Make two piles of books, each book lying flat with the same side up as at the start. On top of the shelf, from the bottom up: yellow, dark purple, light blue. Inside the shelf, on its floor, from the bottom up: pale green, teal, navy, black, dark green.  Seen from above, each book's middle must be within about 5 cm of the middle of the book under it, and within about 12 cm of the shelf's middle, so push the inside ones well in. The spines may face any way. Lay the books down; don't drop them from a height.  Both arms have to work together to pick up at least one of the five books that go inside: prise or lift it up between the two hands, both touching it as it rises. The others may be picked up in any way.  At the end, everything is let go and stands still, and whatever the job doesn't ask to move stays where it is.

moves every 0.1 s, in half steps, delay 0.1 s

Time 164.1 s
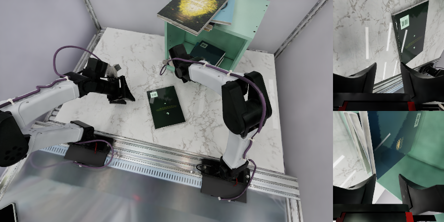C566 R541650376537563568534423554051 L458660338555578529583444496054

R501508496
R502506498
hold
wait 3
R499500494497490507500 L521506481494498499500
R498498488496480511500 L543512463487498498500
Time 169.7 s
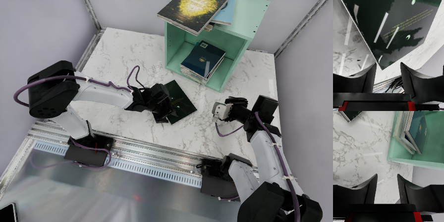C566 R567654333460555573514425564045 L509674323551584520577445531054

L562488555505480497500
L558490553504480497500
L554492554504480499500
L550492555504480499500
L547494558504480499500
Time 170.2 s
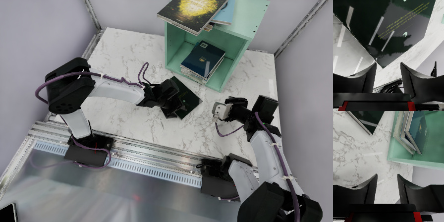C566 R567654333460555573514425564045 L519673329551582525574443537054

L545494560502480500500
L543496561502480502500
L540498565502478502500
L534498567502478502500
L528498568502478502500
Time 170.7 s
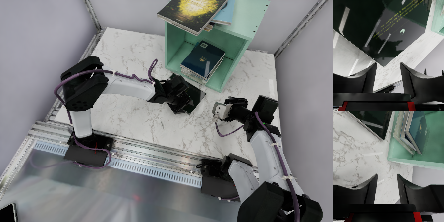C566 R567654333460555573514425564045 L528673335550582529571443541054

L516498558502482502500
L505500546502486502500
L491478526503488504500
L484458511503490504500
L451456520509484496500
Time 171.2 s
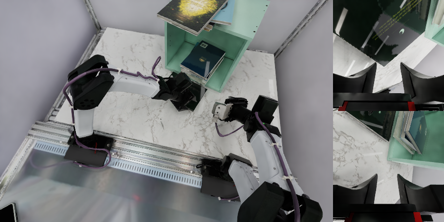C566 R567654333460555573514425564045 L531673340548582531569443545054

L426452529515478485500
L407456535522474477500
L414462550525470472500
L436462556525470470500
L450462553525474470500
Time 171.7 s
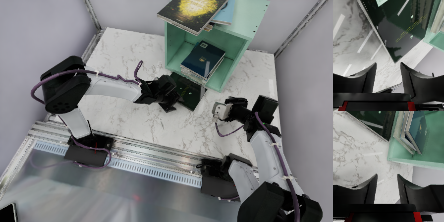C566 R567654333460555573514425564045 L514671339547579540563438548054

L461460549523476473500
L466460546521480475500
L478460541518482478500
L483464538514484481500
L492468532511488485500
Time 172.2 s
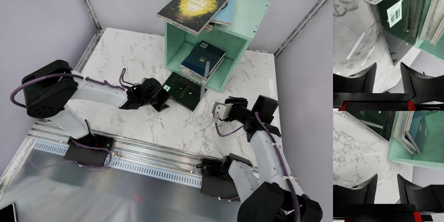C566 R567654333460555573514425564045 L505669343551570550552428547054

L498472529508490490500
L499476527507492493500
L499480525507492493500
L499480525507492493500
L499480523507492493500
